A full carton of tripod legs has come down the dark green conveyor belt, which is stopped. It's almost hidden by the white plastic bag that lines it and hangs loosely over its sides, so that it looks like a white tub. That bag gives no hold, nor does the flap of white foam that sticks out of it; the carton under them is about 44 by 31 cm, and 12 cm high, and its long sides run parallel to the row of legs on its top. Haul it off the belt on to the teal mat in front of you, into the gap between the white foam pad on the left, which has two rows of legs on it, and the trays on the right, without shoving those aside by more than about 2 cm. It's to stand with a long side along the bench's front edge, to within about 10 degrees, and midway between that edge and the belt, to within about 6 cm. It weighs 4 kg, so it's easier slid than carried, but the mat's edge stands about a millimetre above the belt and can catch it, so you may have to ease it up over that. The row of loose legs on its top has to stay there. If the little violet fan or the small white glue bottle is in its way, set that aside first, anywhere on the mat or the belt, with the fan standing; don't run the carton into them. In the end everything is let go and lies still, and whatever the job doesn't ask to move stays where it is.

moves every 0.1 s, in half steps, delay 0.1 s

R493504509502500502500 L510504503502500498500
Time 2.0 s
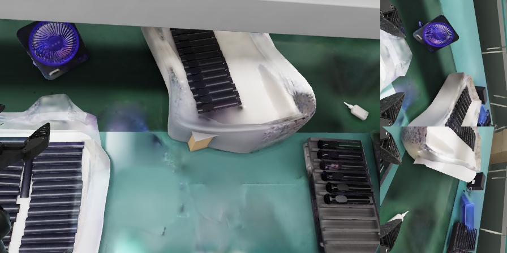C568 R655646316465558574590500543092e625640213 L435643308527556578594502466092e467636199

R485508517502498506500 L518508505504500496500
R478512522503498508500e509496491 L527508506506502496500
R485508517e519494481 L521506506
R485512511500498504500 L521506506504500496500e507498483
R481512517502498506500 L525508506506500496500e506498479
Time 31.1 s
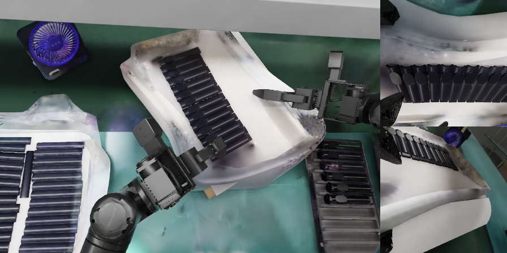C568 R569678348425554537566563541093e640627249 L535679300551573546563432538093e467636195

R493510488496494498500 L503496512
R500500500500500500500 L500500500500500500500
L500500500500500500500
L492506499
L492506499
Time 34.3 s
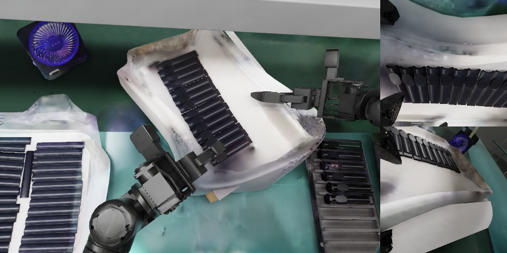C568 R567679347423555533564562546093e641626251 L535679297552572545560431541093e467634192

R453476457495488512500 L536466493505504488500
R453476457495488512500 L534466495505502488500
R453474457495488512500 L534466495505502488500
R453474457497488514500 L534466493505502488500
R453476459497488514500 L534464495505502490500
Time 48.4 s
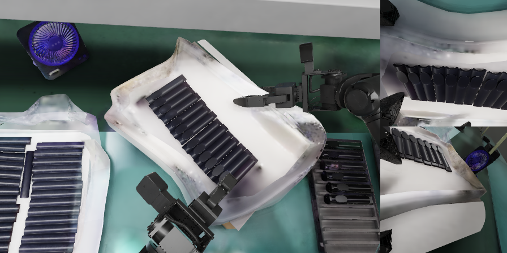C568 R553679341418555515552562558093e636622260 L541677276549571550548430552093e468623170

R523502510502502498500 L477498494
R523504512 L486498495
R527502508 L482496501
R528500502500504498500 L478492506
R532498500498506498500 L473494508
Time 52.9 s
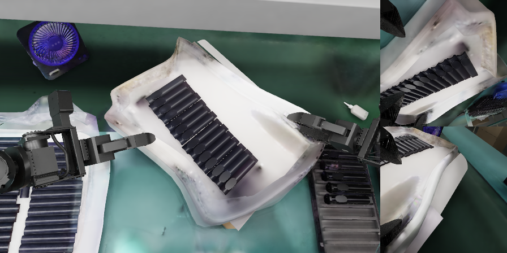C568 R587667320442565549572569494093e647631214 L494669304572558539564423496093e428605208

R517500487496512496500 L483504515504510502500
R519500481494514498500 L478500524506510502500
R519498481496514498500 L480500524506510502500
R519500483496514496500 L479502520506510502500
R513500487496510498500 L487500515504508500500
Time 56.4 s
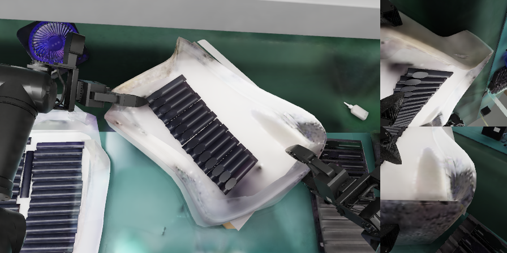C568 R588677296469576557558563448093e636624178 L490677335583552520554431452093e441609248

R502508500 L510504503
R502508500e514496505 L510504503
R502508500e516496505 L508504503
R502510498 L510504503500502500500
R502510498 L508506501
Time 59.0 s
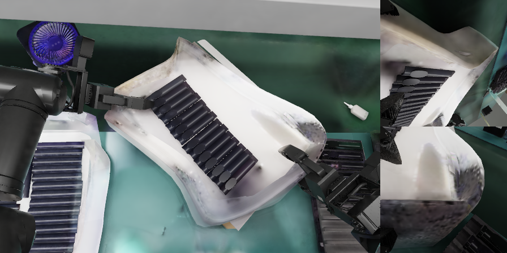C568 R585681297470577557558562447093e637625181 L494679334583552520554431451093e443612248

R492502505 L507502489
R492500505 L509502487
R492500507e507502510 L511502487
R492500507e509502511 L513500485
R490498505 L515500483
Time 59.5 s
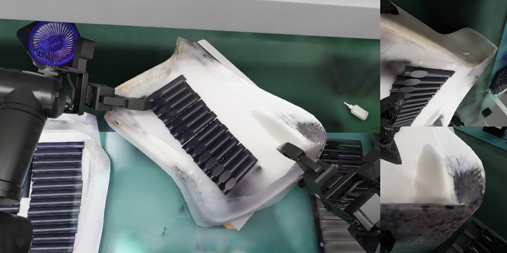C568 R584681299471577557558562447093e637626182 L494679334583552521555433450093e443612246

R488498505 L519500481
R490498505 L521500480498504496500
R492496503502500502500 L523500480496506494500
R494494502 L525500480496506494500
R494496502 L527500480496504494500
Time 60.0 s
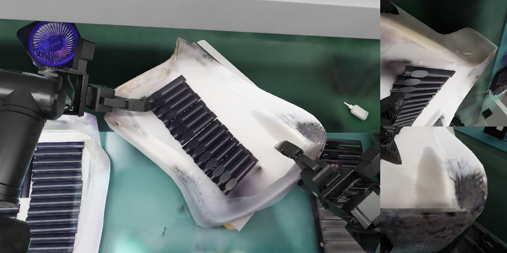C568 R583681300470576557558562447093e637627184 L494679334582553522556434450093e442612245

R492494503502500502500 L528500478495506492500
R492492505 L532500476495506492500
R492494503e508498503 L532500478495506492500
R494496502e508498503 L530500478493506492500
R494496500 L530500478493506492500
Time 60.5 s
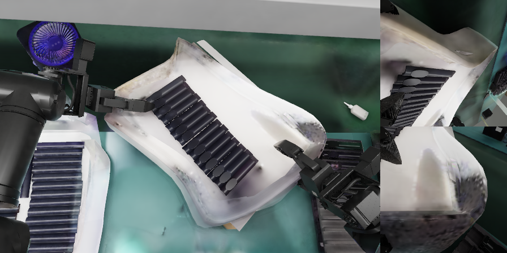C568 R582680300470576558558562448093e637627184 L494679333582553522556434450093e442612245

R494496500 L530500478495506492500
R494496500 L530500478495506492500
R494496500 L530500478495506492500
R494496500 L530500478495506492500
R496496500 L530500478495506492500
R496498500 L530500478495506492500
R496498500 L530500478495506492500
R496498500 L530500478495506492500
R496498500 L530500478495506492500
R496498500 L530500478495506492500
R496498500 L530500478493506492500
R494494504502498504500 L531498482495506492500
R492492507 L531496484495506492500
R491492511 L531494486497506492500
R491490513504500504500 L531492488497506490500
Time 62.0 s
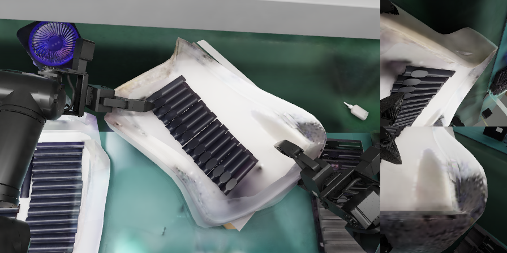C568 R582680300470576558558563448093e638627184 L494679333582553522556433450093e442612245

R489486515506500504500 L531490492497506490500
R487484519506500504500 L534488493499506492500
R487486517506498504500 L533488491499506492500
R489488515506498504500 L531490490499506492500
R500500500500500500500 L500500500500500500500
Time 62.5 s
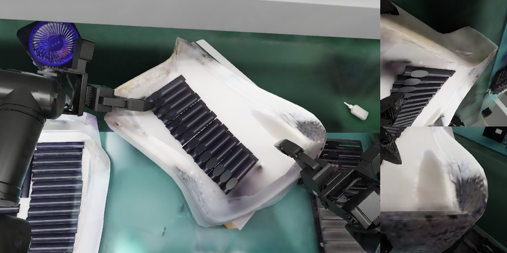C568 R582679301470575558558563449093e638627184 L494679334583552521555433451093e442612246

R500500500
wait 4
L504500498
L504500498
R498500500 L508500495
R496498502 L510500493
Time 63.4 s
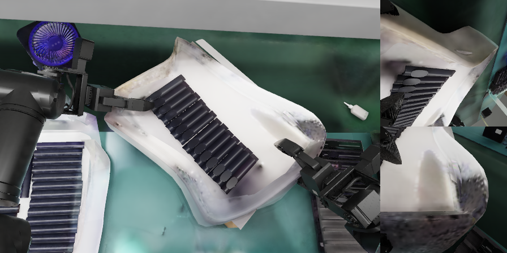C568 R582679301470575558558563448093e638627185 L494679334583552521555433451093e442612246

R494496502502498502500 L515500491498504496500
R492492505 L521498486496504494500
R494492504 L525496486498504494500
R494492506 L527492486497506492500
R494492506 L531490486497506490500
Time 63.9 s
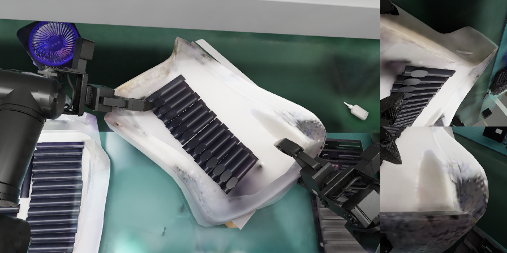C568 R582679301470576558558563448093e638627185 L494679334582553521556433451093e442612246

R494492506 L535488485497506490500
R494490506 L535488485497506490500
R494490506 L535488483497506490500
R496490506 L535488479497506490500
R496490506504498500500 L534486477497504490500
R496488506504496500500 L532486474495504492500
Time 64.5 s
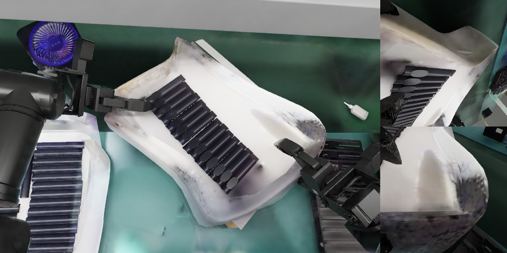C568 R582679301470576558558563448093e638627185 L494679333582553521556433451093e442612245

R497488508504496500500 L532486470495504492500
R497488508504496502500 L532486470495504490500
R497488508506496502500 L532486470495504490500
R497488508506496502500 L532488470495504490500
R497488508504496502500 L532488468495504490500
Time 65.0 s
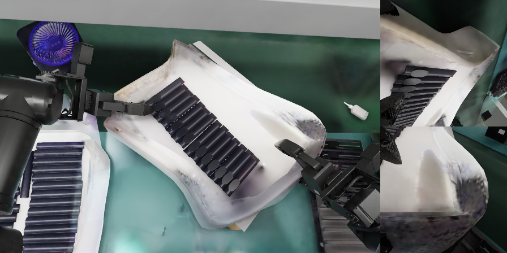C568 R583679301469576557561562450093e640626186 L494679330581554522557433453093e440612242

R499488508504496502500 L532488466495502490500
R499488508506496502500 L532488466495502492500
R497486508506496500500 L531488464495504492500
R499488508504496500500 L531488462495504490500
R497486508504496502500 L531488464495504490500
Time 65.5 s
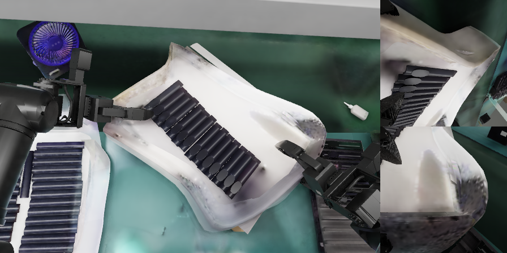C568 R583679300468576557563562452093e642626186 L493679327580555524559433455093e438612237

R497486508506496502500 L531488464495504490500
R497486508506496502500 L531490464493504490500
R497486510506496502500 L531490464493504490500
R497486510506496502500 L531490462493504492500
R497486510506496502500 L531490462493504492500
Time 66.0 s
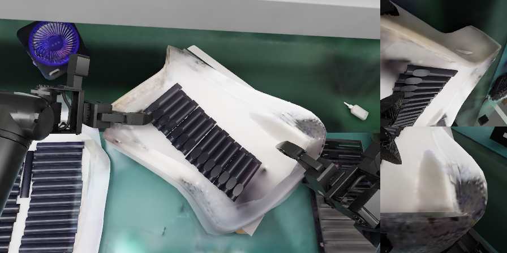C568 R584679300467576556564562455093e643625187 L493679324579555526561433457093e436612233

R497486508504496502500 L531490462495504490500
R497486508504496502500 L531490462495504490500e502512476
R497486508506496502500 L531490462493502490500
R497486508506496502500 L531490464493502492500
R497486508506496502500 L531492462495504492500
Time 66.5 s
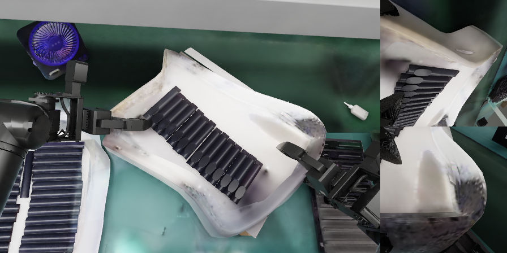C568 R584679300466576556566561457093e645624187 L493679320578556527562433460093e435613229

R497486508506496504500 L531492460495504490500
R495486508506496504500 L531492460493504490500
R495488508504496502500 L531492460493504492500
R495488508504496502500 L531492458493504492500
R495486508506496502500 L531492458493504490500
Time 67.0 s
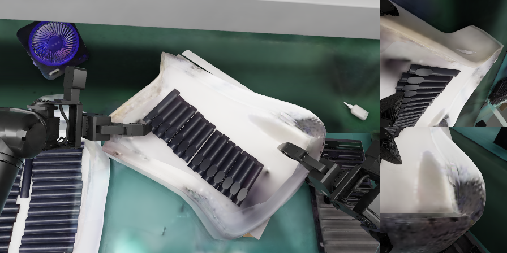C568 R585678300465575556568562460093e647623187 L492679317577557528563433461093e434613225

R500500500500500500500 L500500500500500500500
L500500500500500500500
R490504507 L505500512
R490502505 L503500508
R483508511 L500498506
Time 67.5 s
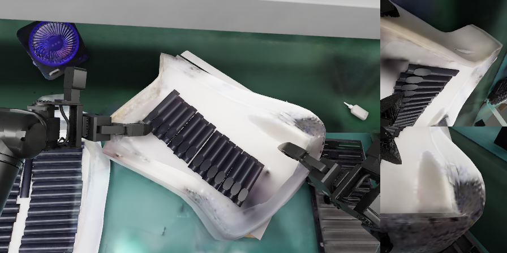C568 R585678300465575556568561460093e647623188 L493678317577556529563432462093e434613225

R485506509
R477508514
R468518522
R467512520
R468518522
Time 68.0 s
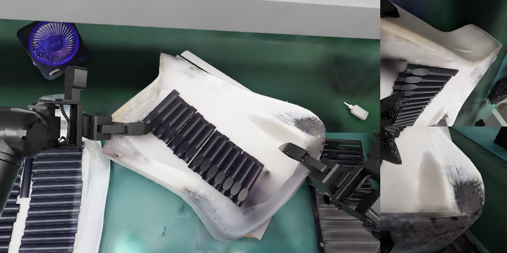C568 R585678300466576556569560459093e647623187 L493678317578556529563432462093e435613225

R473508512
R458518523502496506500
R463512517502496506500
R454524526
R459516519500498506500e478524524
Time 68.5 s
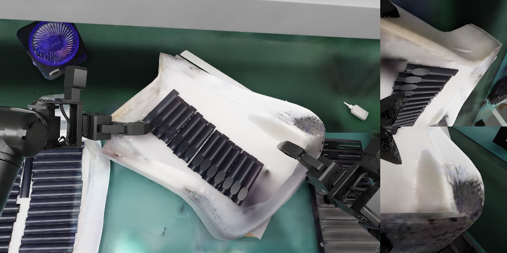C568 R585678300467576556569560460093e646624189 L493678317577556529563433462093e435613225

R448524526500496506500e472532530
R455518519500496506500e478526526
R454524524500496506500e476528528
R461512513500496506500
R447518520503494510500e478526526
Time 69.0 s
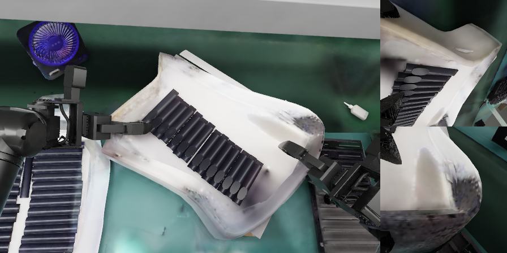C568 R586679301468576556569559459093e646624189 L493678318577556529563433462093e435613225

R455514515503496508500e481520519
R461508509501496508500
R454492499501494512500e492508507 L504502498
R452496502501494512500e491510509 L504502498
R452498502501494512500e489510509 L504502498
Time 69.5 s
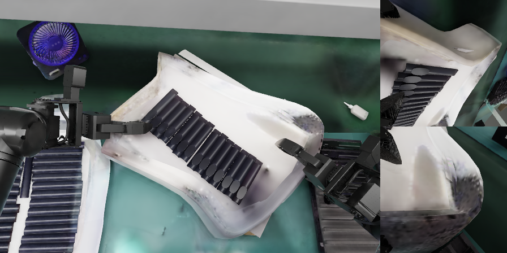C568 R585680303469576557570559459093e645626191 L492678318577557529564433462093e435613225

R450504502501494510500e487514511 L504502498
R460504499501494508500 L504500498
R444508500501492512500e485514511 L504500498
R452506498501494510500e489510509 L504500498
R458506497499494508500e490510507 L504500498
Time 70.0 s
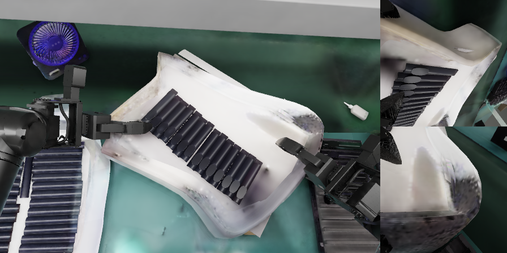C568 R586679304470576557570559459093e645626190 L492678318577557529564433462093e435613225

R436514499499492512500e481518513 L504500498
R452510498501494510500e487512509 L504500496
R452516498499494508500e485514511 L504500496
R452522498497494508500e483516513 L504500498
R438536501497492508500e476526522 L504500498
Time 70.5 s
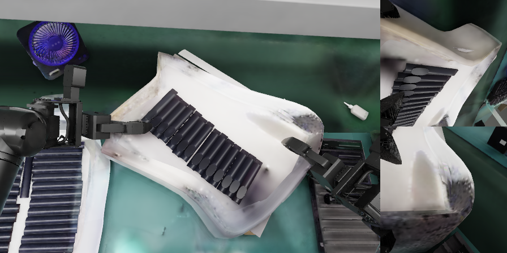C568 R586677303469575558569560460093e646624189 L492678318577557529564433462093e435613225

R460516497498494506500 L504500496
R446520498499492508500e483518515 L504502496
R458510495499494508500 L504500496
R450512496499492510500e489512511 L504500496
R450516496499492508500e487514511 L504502496
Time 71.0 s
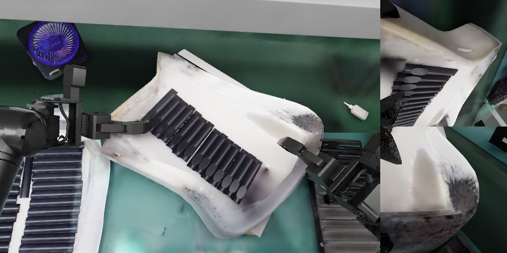C568 R586678304469576558569560459093e645625190 L492678318577557529564433462093e435613225

R448518496499492508500e485514511 L504502496
R451522494497492508500e485514511 L504500496
R457514491497494508500 L506500496
R443520490497492510500e485514511 L504502496
R451514490497492510500e488510507 L504502496
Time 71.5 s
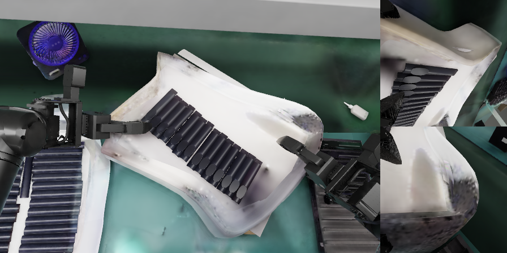C568 R586678305470575558569559459093e645626191 L492678318577557529564433462093e435613225

R437526489497490512500e483516511 L504500496
R449520490497492510500e487512509 L504500496
R447522490497492510500e487512509 L504502496
R455516487497492508500 L506502496
R439524487497490512500e485514509 L506500496
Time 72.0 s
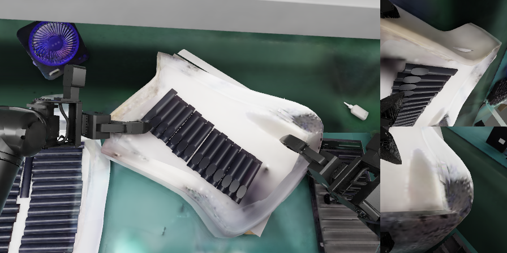C568 R586678305470575559569559459093e645626191 L492678318577557529564433462093e435613225

R457514487497494508500 L506500496
R447512486497492512500e488508503 L504502496
R447514486497492512500e488508503 L504502496
R443522484497492512500e484512505 L506500496
R452518481497492508500 L506500496
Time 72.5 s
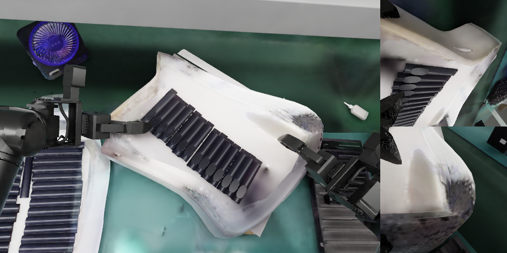C568 R587678306470575559569559459093e645626191 L492678318577557529564433462093e435613225

R440520480497490512500e486510503 L506502496
R452512481497492510500 L506502496
R438520481495490512500e486510505 L506500496
R442520480495490512500e488510503 L506500496
R442520476495490512500e488508503 L506502496
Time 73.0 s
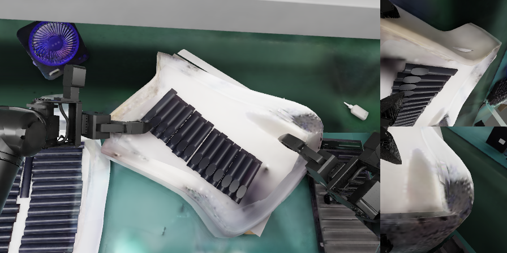C568 R587678306470575559569560459093e645626191 L492678318577557529564433462093e435613225

R442524478495490510500e486510503 L506502496
R442532478493490509500e482514507 L506500496
R420552472489488513500e475520512 L506500496
R442532478493492511500e484512507 L506502496
R424546474491488513500e479518510 L506502496
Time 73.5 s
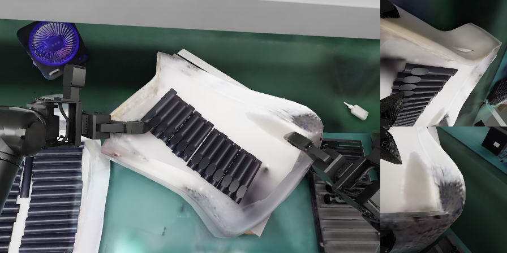C568 R588676306470574560569560460093e646625190 L492678318577557529564433462093e435613225

R452524479495492508500 L506500496
R448512482497490510500e490508503 L506500496
R455510483497492510500 L506502496
R444516480495490510500e488510505 L506502496
R444516480495490510500e488510505 L506500496
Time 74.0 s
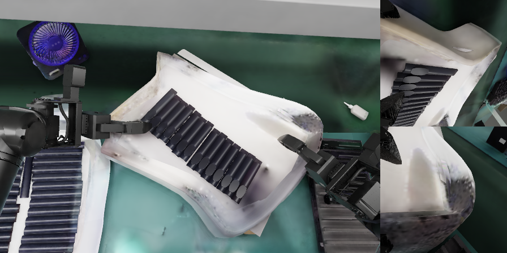C568 R586679306470575559569560459093e645626191 L492678318577557530564433462093e435613225

R452514481497492510500e490506503 L506500496
R430528473493488513500e484512505 L506500496
R440524476493490511500e486510505 L506502496
R452520478495492508500 L506502496
R432530473493488511500e484512505 L506500496
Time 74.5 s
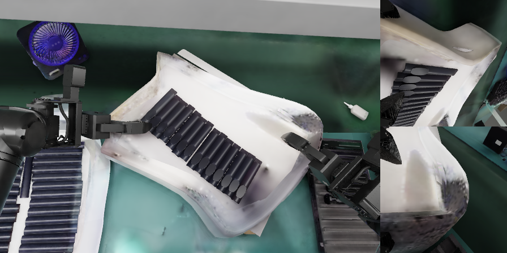C568 R587677306471574560569560459093e646626191 L492678318577557530564433462093e435613225

R452518478495490508500 L506500496
R446512480495490510500e494506504 L506502496
R442518478495488510500e492508505 L506502496
R500500500500500500500 L500500500
R500500500500500500500
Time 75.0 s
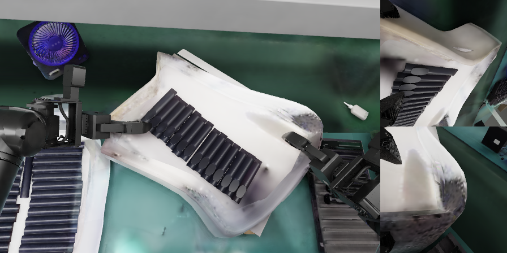C568 R588677307472574560569560459093e646626191 L492678318577557529564433462093e435613225

R510496503
R514498503
R508504497
R508502499
R508502499
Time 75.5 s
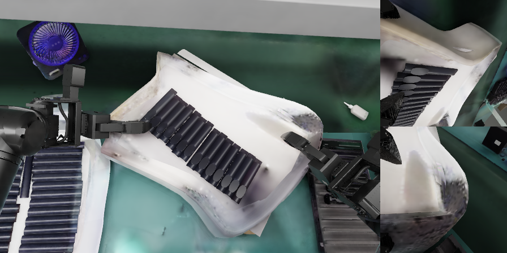C568 R588677307471574561568560459093e645626191 L492678318577556529563433462093e435613226

R506502500
R504502500
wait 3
R506510496501504492500
R509518491505506482500 L502502500
R493520488505506482500 L502504500
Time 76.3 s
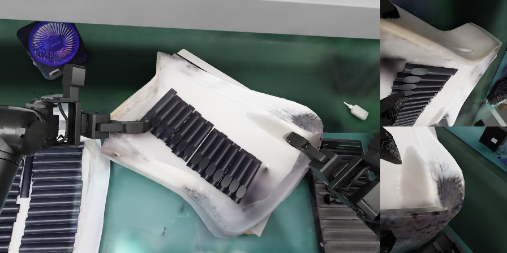C568 R590678307477575562571556458093e644626190 L492678318577556529563433462093e435613226

R485520491503508484500 L502504500
R482514497501506490500 L502504500
R482508501502502496500 L502504500
R486500505 L506504498
R486498503 L510504495
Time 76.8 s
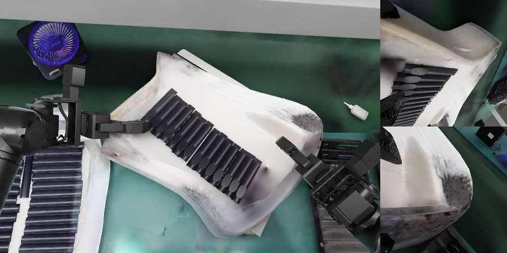C568 R588681306489575565575549456093e638629188 L492678318577556529563433462093e435613226

R488496505 L515502491498502498500
R488494505502498502500 L519502487496504496500
R492496503 L521500486498504494500
R498498500 L523498486498504494500
R500498502 L527496486498504494500
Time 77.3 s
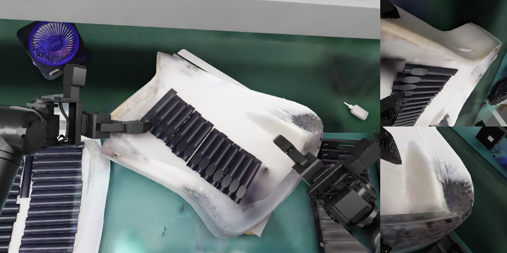C568 R587680307488574566575550457093e637630189 L492678318577557529564433462093e435613226

L529492486497504492500
L529494486497504492500
L529494484495504492500
L529494480495504492500
R500498500500498500500 L528494476495502492500
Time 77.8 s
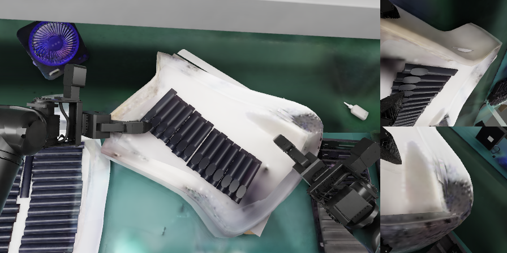C568 R587680307488574566575550457093e637630189 L492678318577557529564433462093e435613226

L528494470495502492500
R500496502500496500500 L528494466496504494500
R498498500500494502500 L525496464494504494500
L525496464493502492500
R498496500502496502500 L525496464493502492500
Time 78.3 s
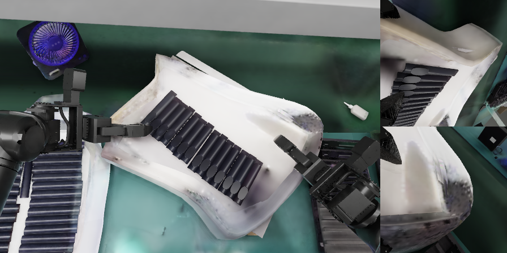C568 R587680307486575565576550459093e639629190 L492678316576558530565433464093e434613223

R498496500502494500500 L525496462494504494500
R496496500 L525496462494504494500
R496496500500496502500 L525496462494502494500
R496496500500494502500 L523498462494502494500
R496496500502494502500 L523498460492502495500
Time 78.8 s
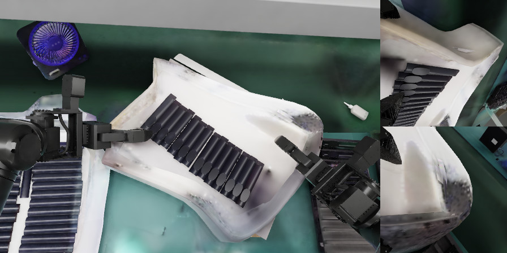C568 R588680307485575565577550461093e641628190 L492678312575558531566433467093e433612219

R494496500502494502500 L523498460492502495500
R494496500502494502500 L523498460494504494500
R500500500500500500500 L500500500500500500500
L500500500
L503500510
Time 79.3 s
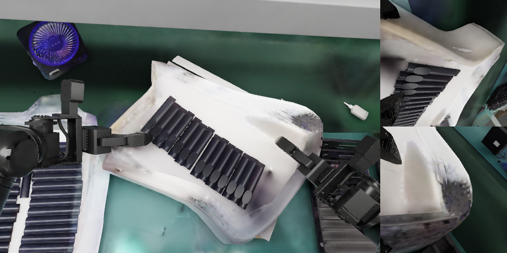C568 R588680307483574565578550463093e642627190 L492678310574559532567433468093e433612216

L503500510
L503500508
L500500504
L500500504
hold
R500500498
R498498498500498500500 L502500502
R494498500 L506498500500502498500
R492496501500496502500 L512498495
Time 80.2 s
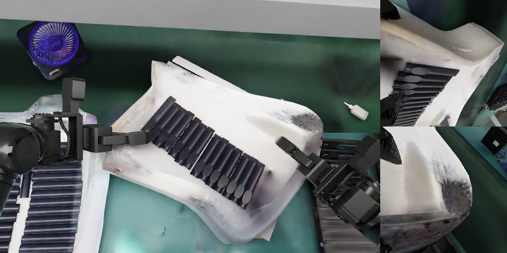C568 R588680307484574565578550463093e642627190 L493678311574559531567432468093e433612218

R488492503502496504500 L517498491498502494500
R490492503 L519496491498504494500
R490492505 L519496491498504494500
R492492505 L521494490500504494500
R492490507 L523494488500504494500
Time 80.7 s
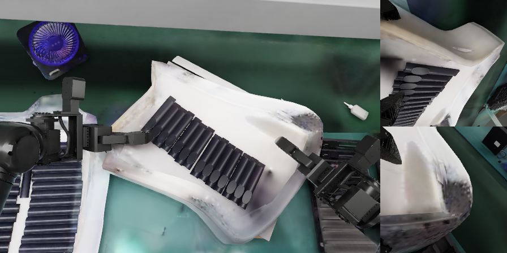C568 R588680307483574564579550463093e643627191 L493678311575559531566432468093e433612218

R492490507 L523494486500504494500
R492490507 L523494484498504494500
R492490507 L523494482498504494500
R492490507 L522494478496502494500
R492488507504496504500 L524494474496502494500
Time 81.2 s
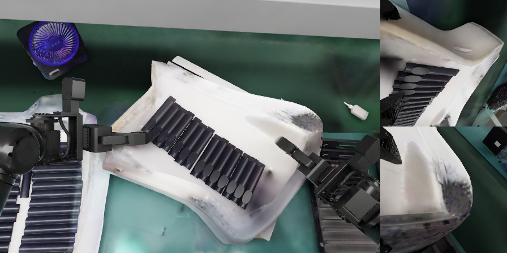C568 R588680307483575564579550463093e643627191 L493678311575559532567432468093e433612217

R492488507504494504500 L524494470496504494500
R490488507502494504500 L524496468495504492500
R490488507 L524496468495504492500
R490488507 L524496468494504494500
R490488507504496504500 L524496466494504494500
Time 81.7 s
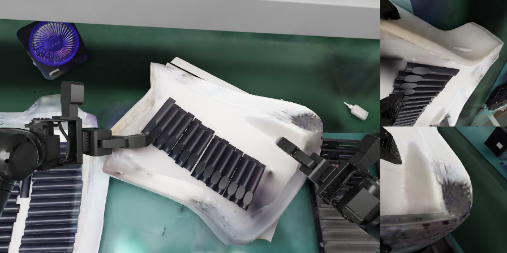C568 R588680307481575564579550465093e644627191 L493678309574559533567432470093e433612215

R490488507504494504500 L523496464494504494500
R488488505502494504500 L523496464494504494500
R488488505502496504500 L524498466494504494500
R488488505502496504500 L524498466494504494500
R488488505502494504500 L524498466494504494500
